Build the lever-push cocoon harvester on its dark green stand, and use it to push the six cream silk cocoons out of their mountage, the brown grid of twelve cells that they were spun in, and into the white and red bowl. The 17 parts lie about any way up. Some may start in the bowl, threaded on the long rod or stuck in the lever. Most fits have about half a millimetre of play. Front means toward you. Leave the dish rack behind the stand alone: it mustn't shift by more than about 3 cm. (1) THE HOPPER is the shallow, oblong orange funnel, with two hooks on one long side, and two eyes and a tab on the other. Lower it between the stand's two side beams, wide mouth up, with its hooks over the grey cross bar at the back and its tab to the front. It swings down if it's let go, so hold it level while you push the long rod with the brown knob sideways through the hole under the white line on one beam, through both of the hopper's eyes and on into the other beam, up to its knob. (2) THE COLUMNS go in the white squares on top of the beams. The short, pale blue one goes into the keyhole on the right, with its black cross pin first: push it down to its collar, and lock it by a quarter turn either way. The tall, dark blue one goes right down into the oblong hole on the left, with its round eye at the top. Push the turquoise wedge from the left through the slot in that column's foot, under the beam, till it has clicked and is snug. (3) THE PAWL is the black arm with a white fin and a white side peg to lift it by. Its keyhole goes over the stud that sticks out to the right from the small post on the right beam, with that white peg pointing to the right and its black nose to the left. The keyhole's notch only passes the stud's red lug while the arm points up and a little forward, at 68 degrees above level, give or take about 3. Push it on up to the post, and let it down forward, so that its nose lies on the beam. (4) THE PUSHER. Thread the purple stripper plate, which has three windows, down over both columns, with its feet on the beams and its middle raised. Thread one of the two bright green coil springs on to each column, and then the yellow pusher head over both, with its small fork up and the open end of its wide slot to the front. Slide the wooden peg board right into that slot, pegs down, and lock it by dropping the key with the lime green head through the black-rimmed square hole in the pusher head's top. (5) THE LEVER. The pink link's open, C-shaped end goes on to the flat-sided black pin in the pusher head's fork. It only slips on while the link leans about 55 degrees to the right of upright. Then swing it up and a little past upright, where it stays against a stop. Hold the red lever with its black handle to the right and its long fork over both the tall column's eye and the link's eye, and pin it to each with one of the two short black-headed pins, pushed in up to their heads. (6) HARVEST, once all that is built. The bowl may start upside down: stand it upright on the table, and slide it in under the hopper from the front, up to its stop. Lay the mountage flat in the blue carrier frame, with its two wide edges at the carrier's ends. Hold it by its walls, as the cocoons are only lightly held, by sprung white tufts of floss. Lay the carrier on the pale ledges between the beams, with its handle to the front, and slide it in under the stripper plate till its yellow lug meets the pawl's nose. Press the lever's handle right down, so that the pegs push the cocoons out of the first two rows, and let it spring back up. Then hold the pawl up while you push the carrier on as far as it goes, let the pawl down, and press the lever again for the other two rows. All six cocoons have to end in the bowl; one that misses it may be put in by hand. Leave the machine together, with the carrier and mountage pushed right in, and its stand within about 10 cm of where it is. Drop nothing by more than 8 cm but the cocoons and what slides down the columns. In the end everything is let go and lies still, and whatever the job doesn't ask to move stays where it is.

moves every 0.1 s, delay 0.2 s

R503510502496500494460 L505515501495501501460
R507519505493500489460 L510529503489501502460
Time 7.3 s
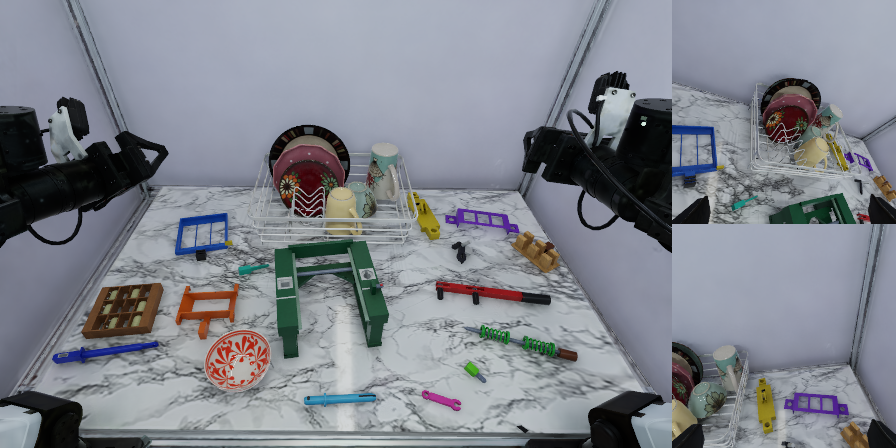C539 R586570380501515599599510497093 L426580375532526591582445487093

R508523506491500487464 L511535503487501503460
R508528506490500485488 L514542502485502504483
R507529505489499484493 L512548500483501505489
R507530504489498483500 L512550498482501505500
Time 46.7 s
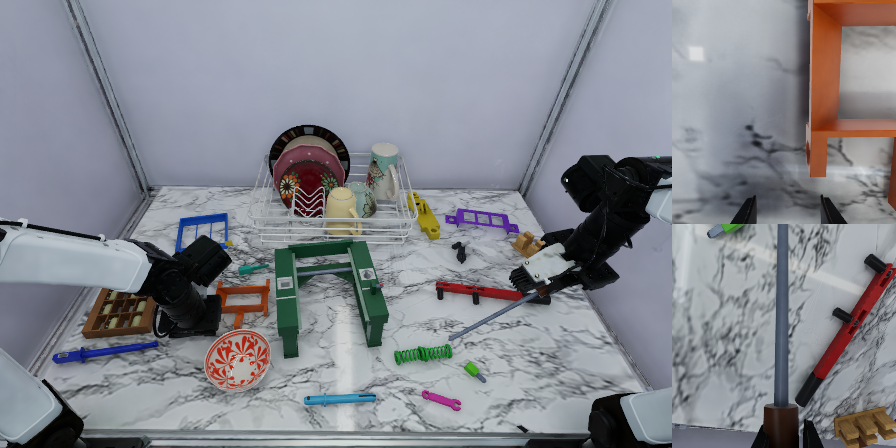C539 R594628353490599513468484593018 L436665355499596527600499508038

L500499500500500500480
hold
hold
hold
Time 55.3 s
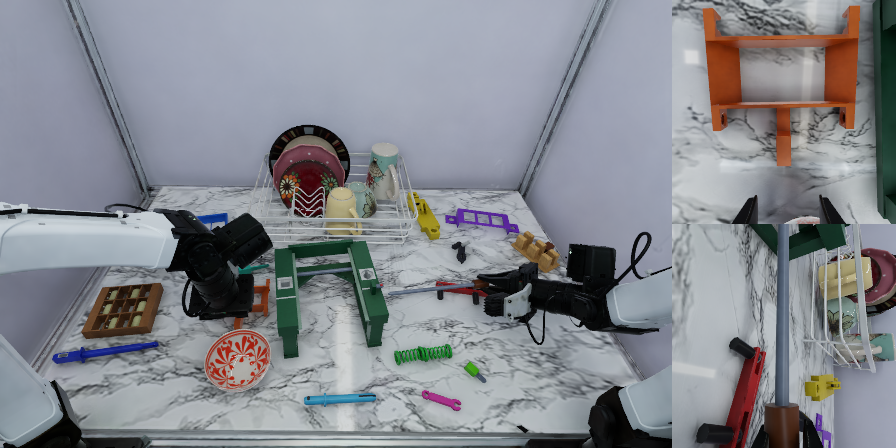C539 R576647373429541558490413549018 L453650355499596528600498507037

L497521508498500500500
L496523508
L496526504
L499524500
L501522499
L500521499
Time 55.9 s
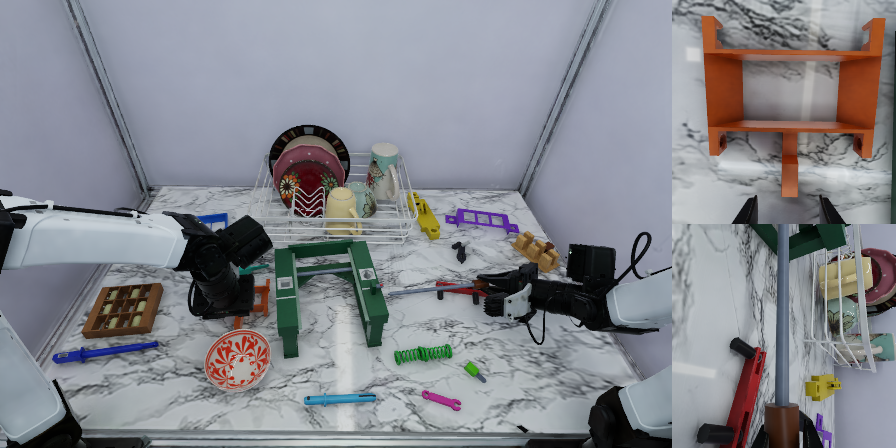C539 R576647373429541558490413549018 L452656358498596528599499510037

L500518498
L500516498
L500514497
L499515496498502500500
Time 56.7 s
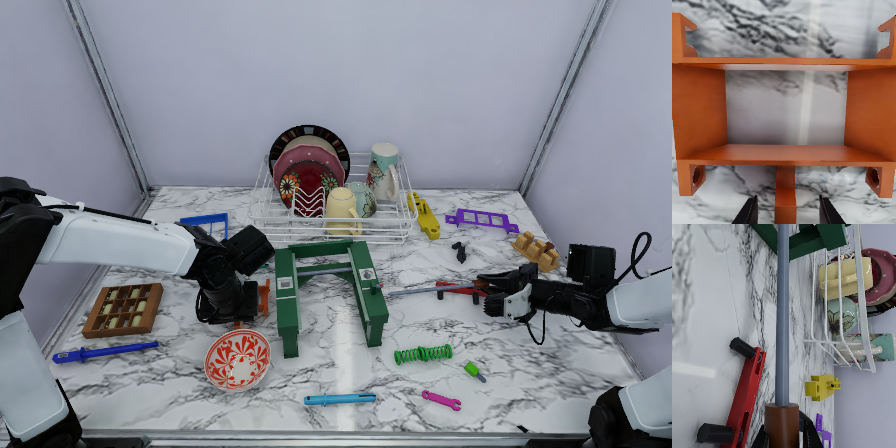C539 R576647373429541558490413549018 L453662361498596529599499510037

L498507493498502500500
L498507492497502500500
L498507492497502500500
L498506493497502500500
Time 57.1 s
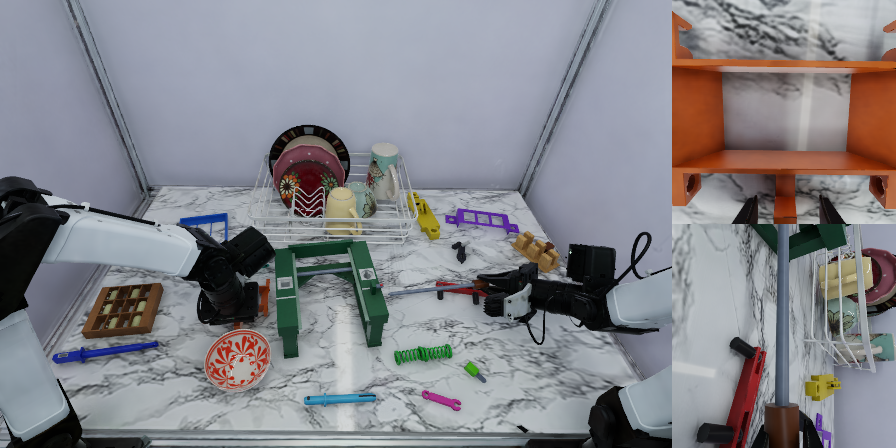C539 R576648373429541558490413549018 L453664361498596529599499510037

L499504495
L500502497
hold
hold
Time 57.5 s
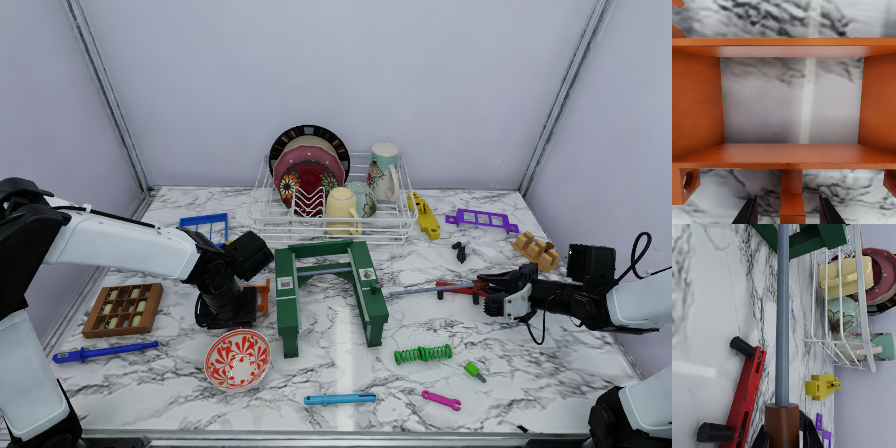C539 R576648373430541558490413549018 L452665359499596527600499509037

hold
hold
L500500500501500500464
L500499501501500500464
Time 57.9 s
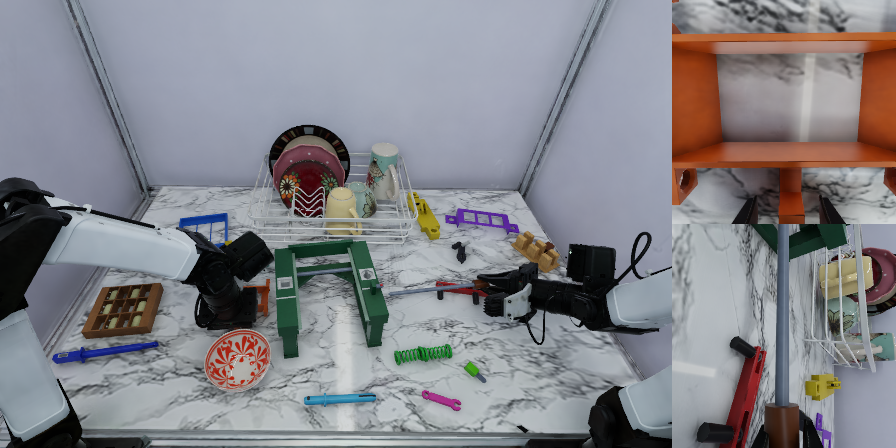C539 R576648373430541558490413549018 L452665359499597526600499508037

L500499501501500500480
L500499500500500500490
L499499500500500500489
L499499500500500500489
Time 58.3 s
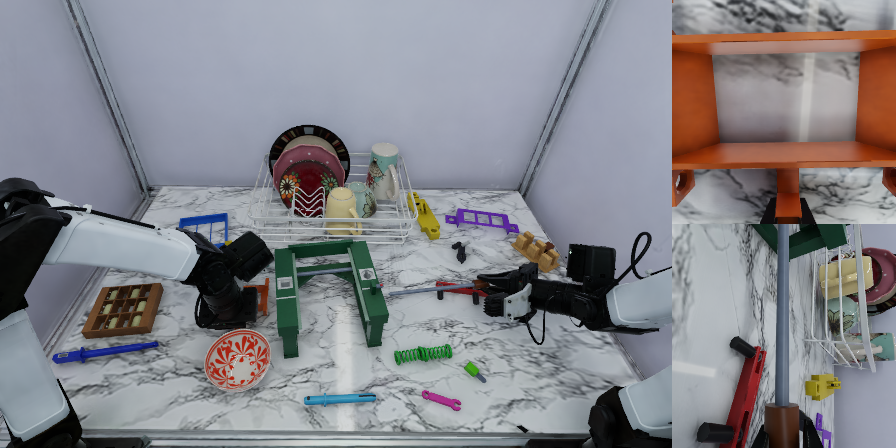C539 R576648373430541558490413549018 L452665359499596526600499508012

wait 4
L500489500
L500479500
L499463496
L500448494
L498438488502500499490
L494436478
L491436470499498502490
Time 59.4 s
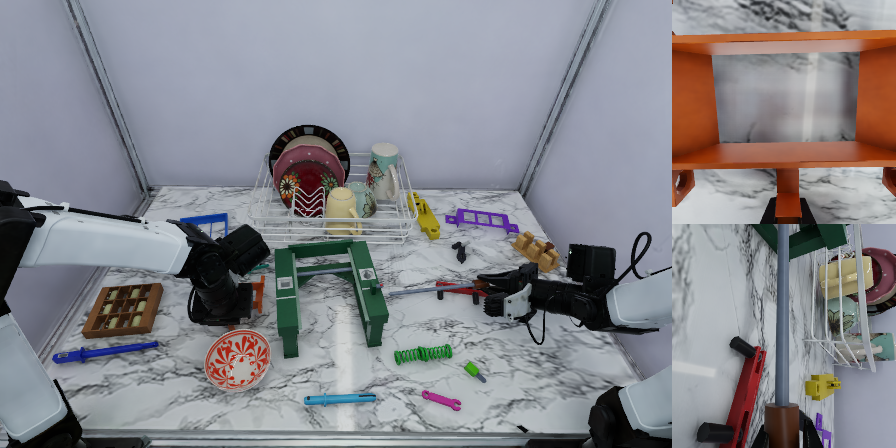C539 R576648373430541558490413549018 L451658357498597525600500508012

L492435466498498504490
L505432475498497505490
L514432482498496506490
L523445493499495507490
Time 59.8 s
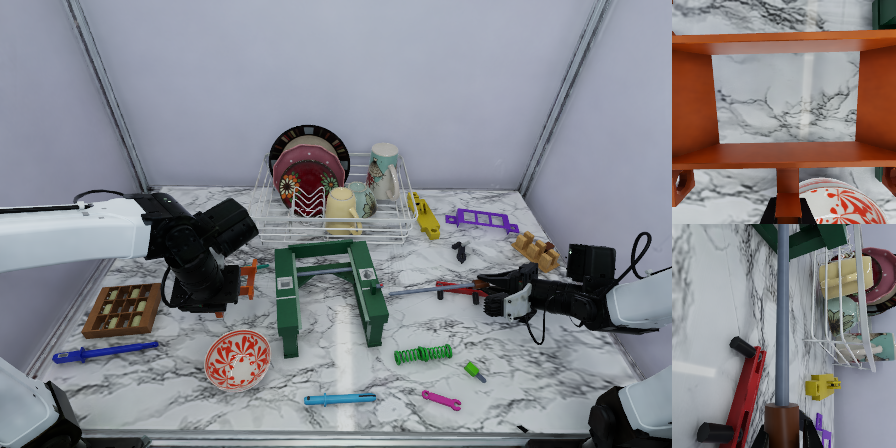C539 R576648373430541558490413549018 L450639350500597526600498507012

L527463499499494508490
L527479502498494509490
L530488505499495509490
L535490508501495507490
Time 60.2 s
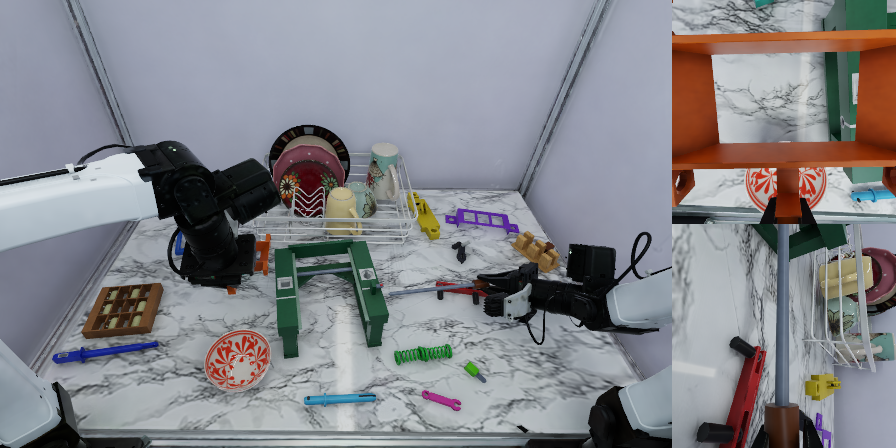C539 R576648373430541558490413549018 L460622349498597525600500508012

L538492509502496505490
L539499508502496505490
L539504507502496504490
L538507506503496504490
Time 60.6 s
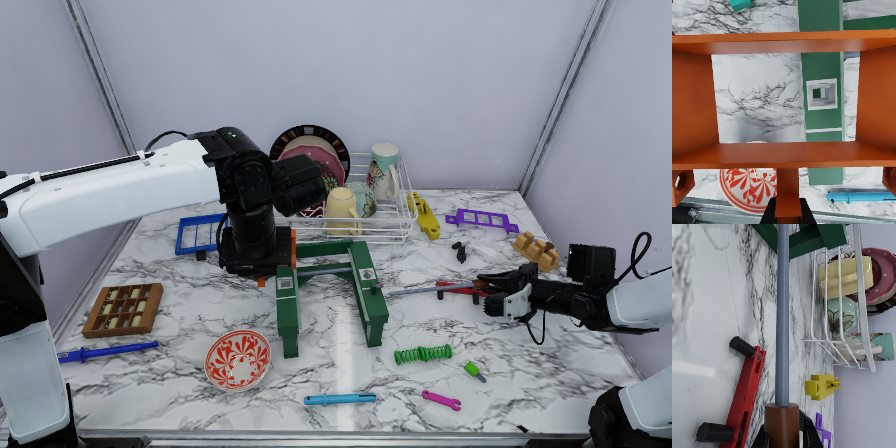C539 R576647373430541558490413549018 L472621352493597523599505509012

L538512504503496504490
L538514503503497504490
L530512501503497504490
L525513499504497504490
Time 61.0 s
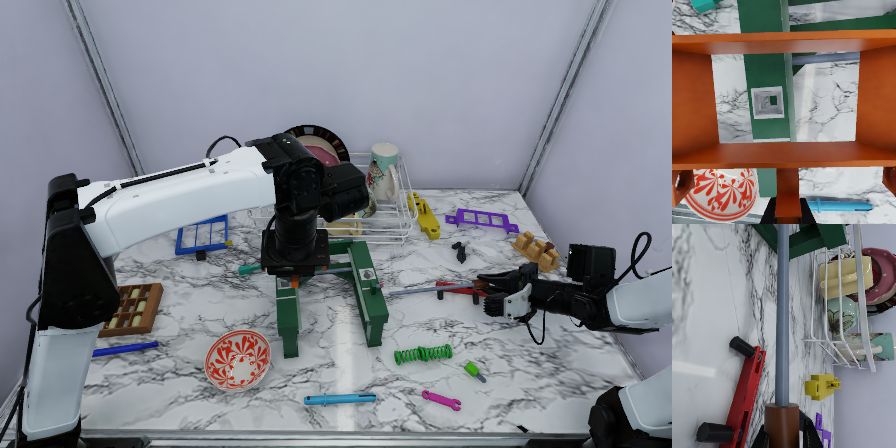C539 R576647373430541558490413549018 L485625354491597523599506511012

L521513497504497504490
L519512497504497503490
L518513497504497502490
L512515497504498502490
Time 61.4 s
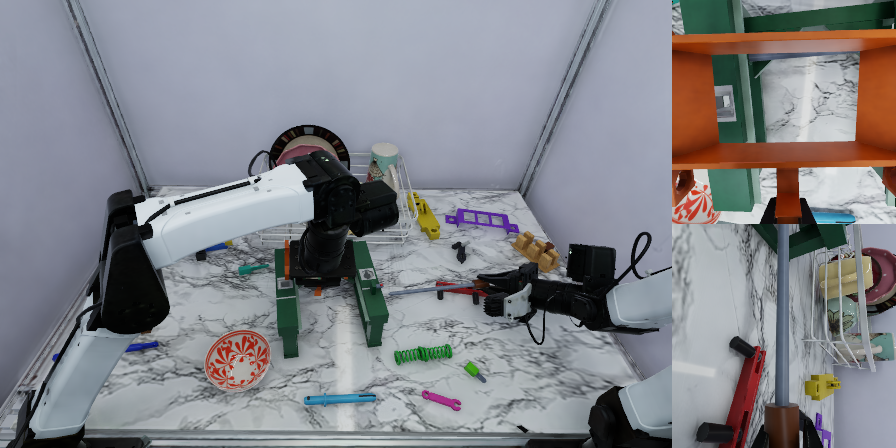C539 R576647373430541558490413549018 L494631355489597524599508512012

L508513498504498502490
L506509500504498501490
L504511500504498502490
L503513500503499502490
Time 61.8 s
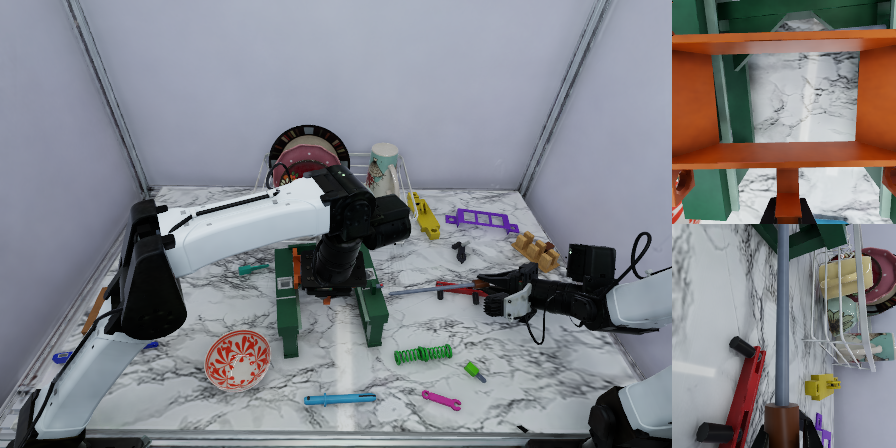C539 R576647373430541558490413549018 L497635353488596523599510512012

L502514500503499502490
L503511500503499502490
L504509500504499501490
L504508500504499500490
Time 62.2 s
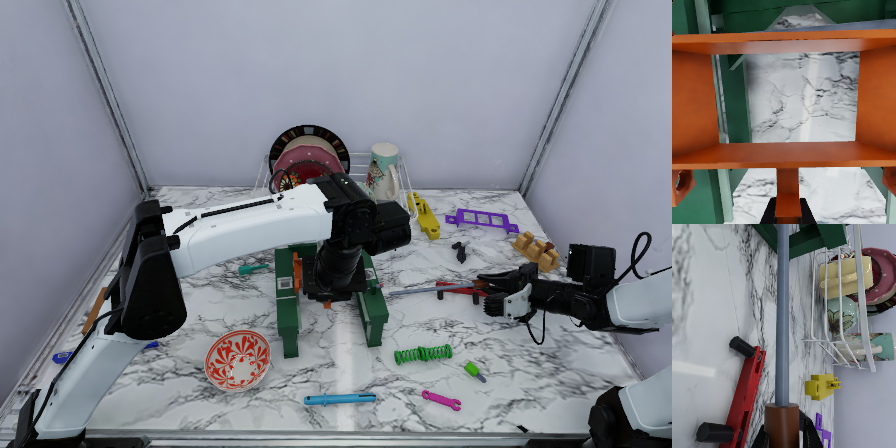C539 R576647373430541558490413549018 L497638353487596523599511513012

L503510500504499501490
L503506499503499501490
L504500500504499500490
L503498500504499500490
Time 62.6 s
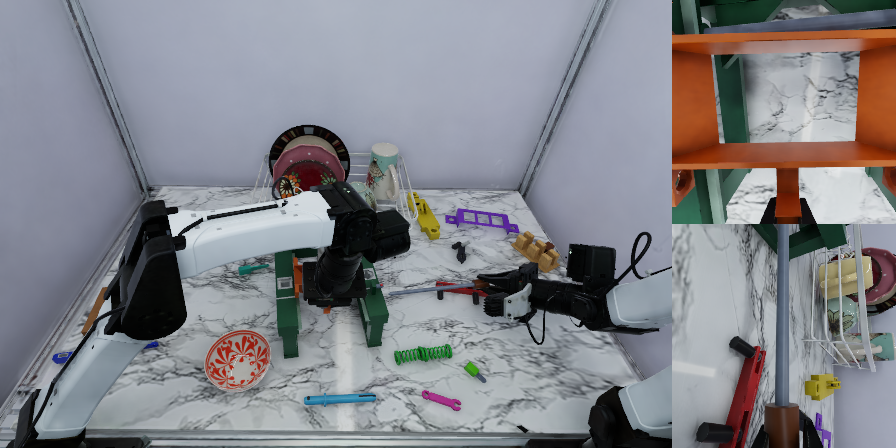C539 R576647373430541558490413549018 L497642353486596523598511513012

L503498499504499500490
L502498499504499500490
L502498499503499501490
L501498499503500501490
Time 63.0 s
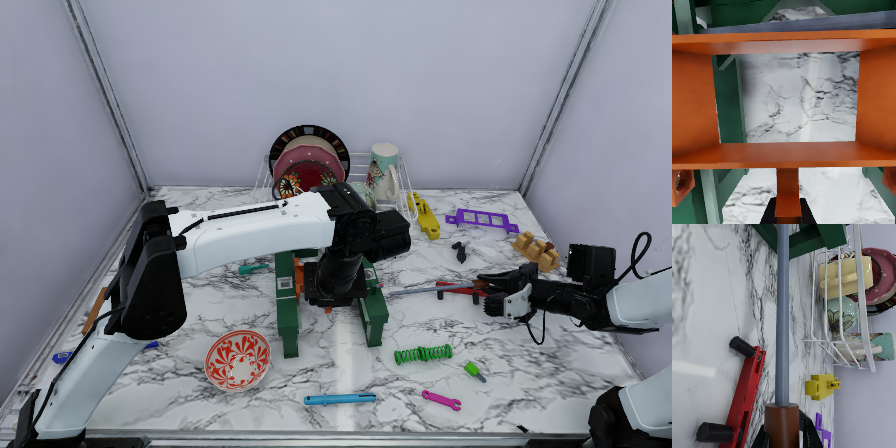C539 R576647373430541558490413549018 L498642354486596524599511513012

L501497500
L501498501
L500498501
L500498501
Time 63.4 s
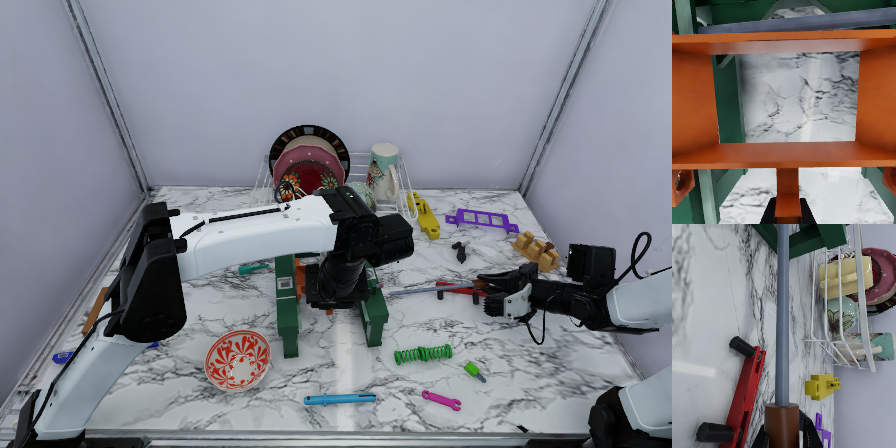C539 R576647373430541558490413549018 L498642353486596526598511514012

hold
hold
L502499501
L502499501
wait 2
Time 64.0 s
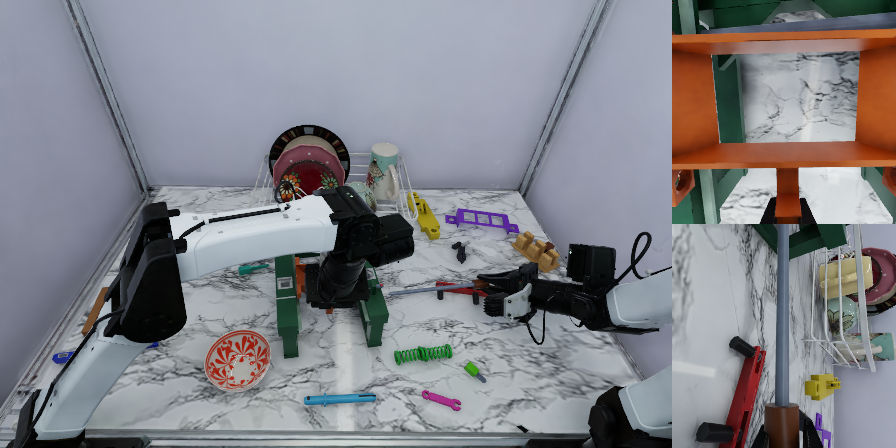C539 R576647373430541558490413549018 L498641354486595527598511514012

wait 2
L499503502499499500490
L498504504
L498505505498498500490
L498508503
L498510503
L497512502
L497513502
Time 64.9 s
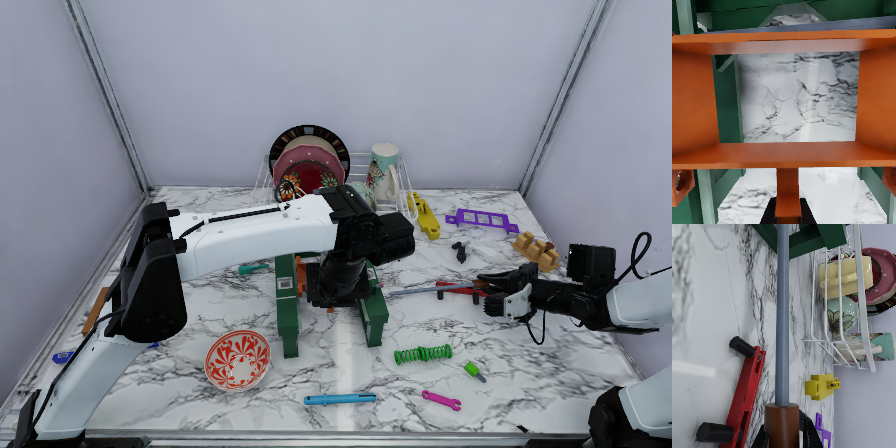C539 R576647373430541558490413549018 L499641354486595527598510514012

L498513501
L499513499498499502490
L499512498497499502490
L500511499498499502490
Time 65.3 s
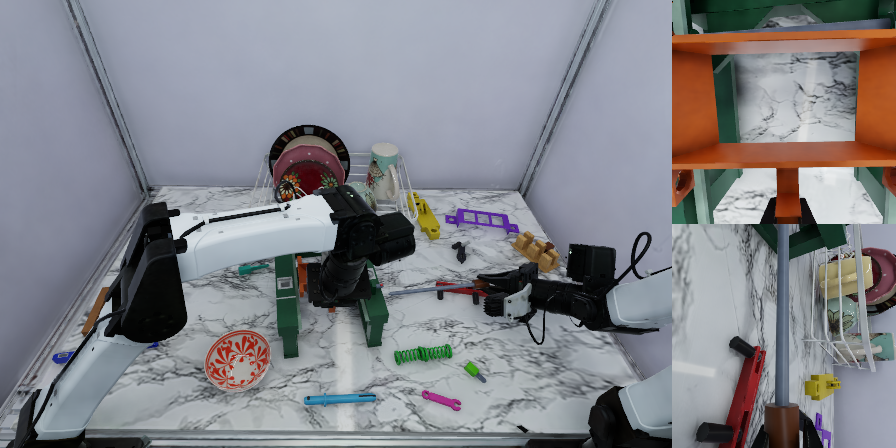C539 R576647373430541558490413549018 L500642354487595527599509514012

L500509500498499500490
L500506501499499497490
L500506501499499495490
L500506501499499494490
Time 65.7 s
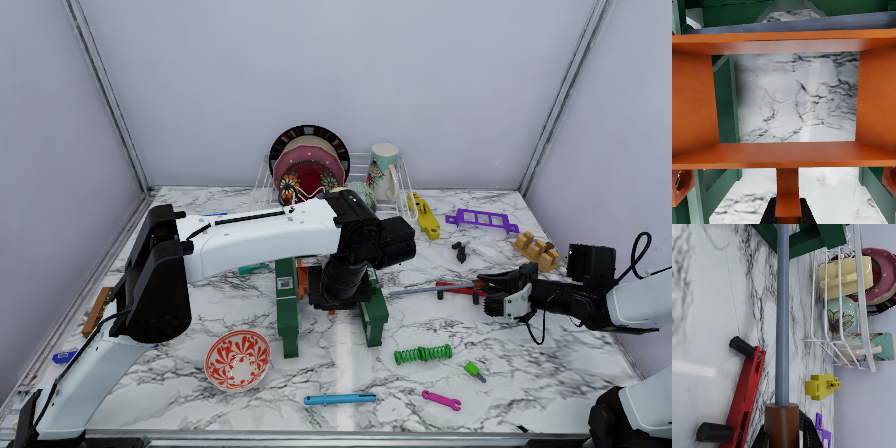C539 R576647373430541558490413549018 L499643354486595527598511515012

L501501501500499491490
L501499501499499490490
L500501501499499490490
L499500502499499491490
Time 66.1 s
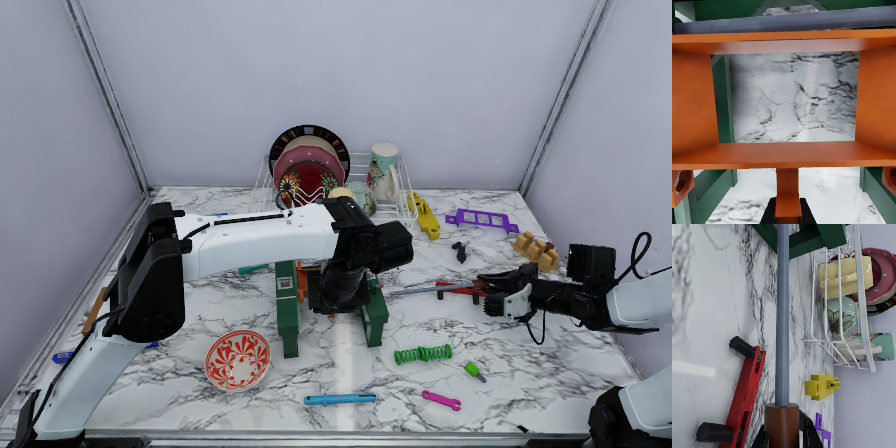C539 R576647373430541558490413549018 L499646354488595528599508515012

L500500501499500493490
L501499500500500494490
L501500499500500496490
L500501499500500496490
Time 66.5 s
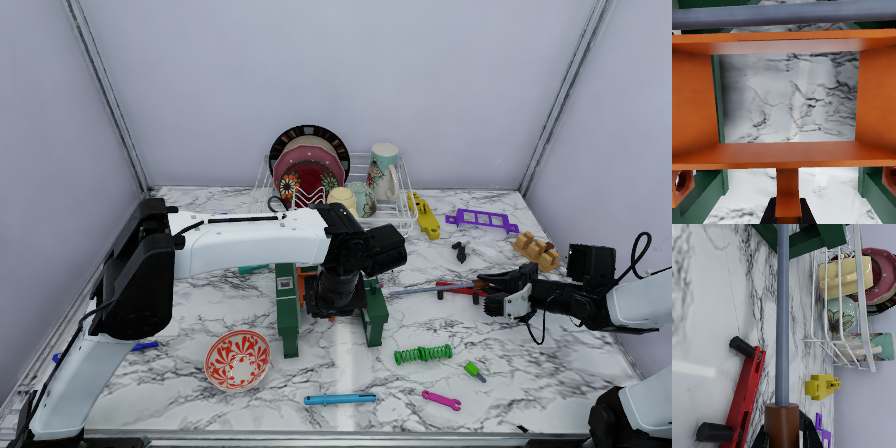C539 R576647373430541558490413549018 L499649354492596528599504516012

L500500499501500496490
L500501499501500497490
hold
hold
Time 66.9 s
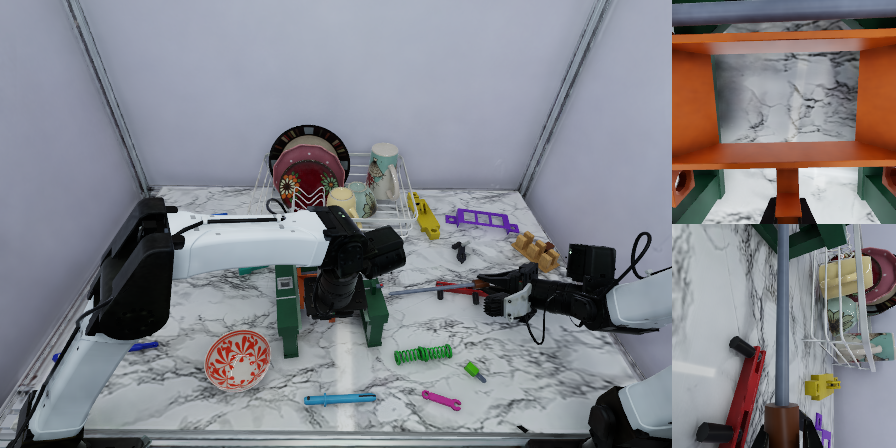C539 R576647373430541558490413549018 L500649354493596529599502516012

hold
hold
hold
hold
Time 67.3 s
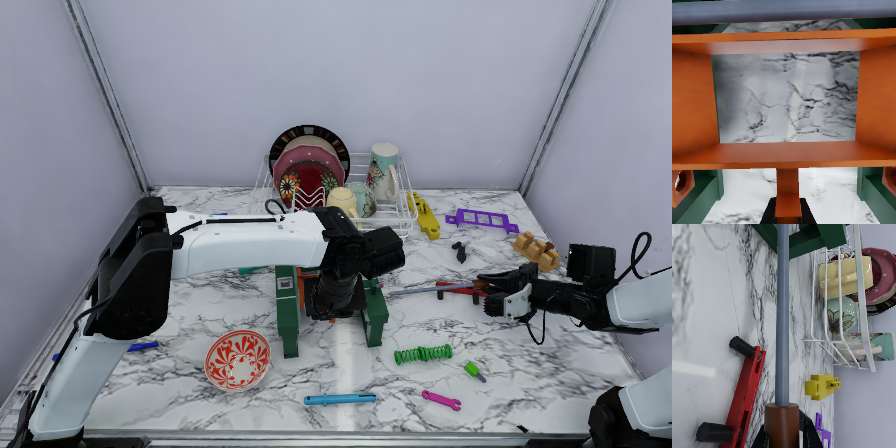C539 R576647373430541558490413549018 L500650354494595529599502516012

hold
L499499499
L499499499
R496499499 L499498499
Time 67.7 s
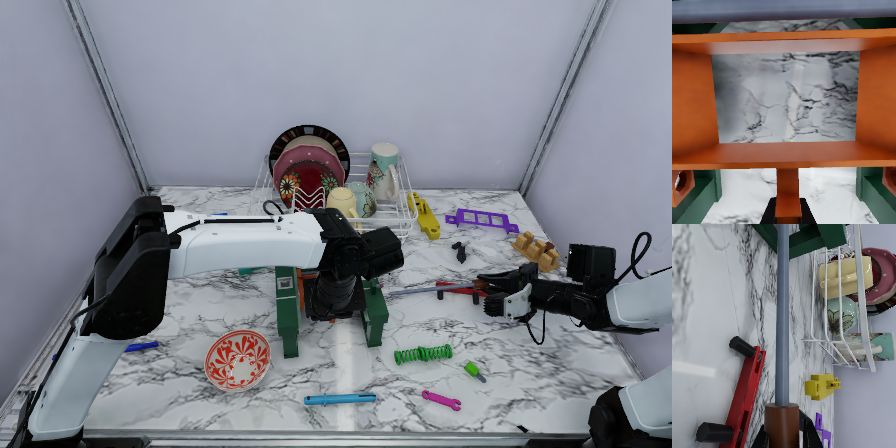C539 R576647373430541558490413549018 L500650354495595530599500516012

R493498499 L500498500
R491498498500499501490 L500497500499500499490
R492499498 L500497500
R491500497 L500497500
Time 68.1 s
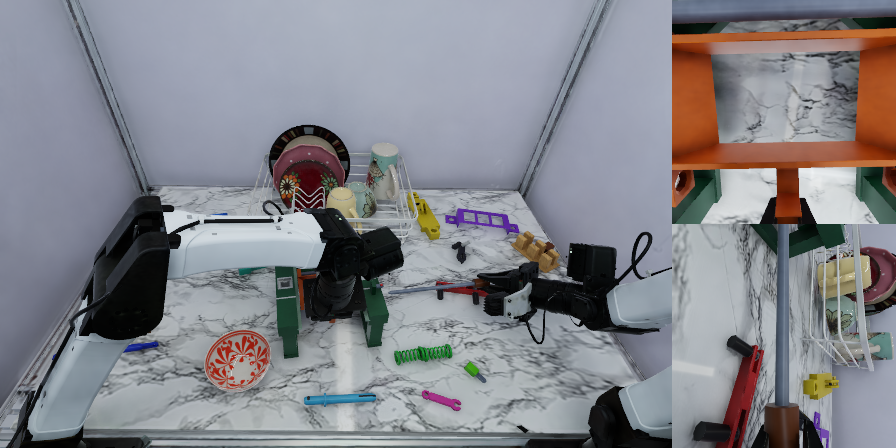C539 R576646374430540559490413547018 L500650354495595530599500516012

R490501496 L500497500
R489501496 L500497500
R492501496 L500497500
R495503496 L500497500
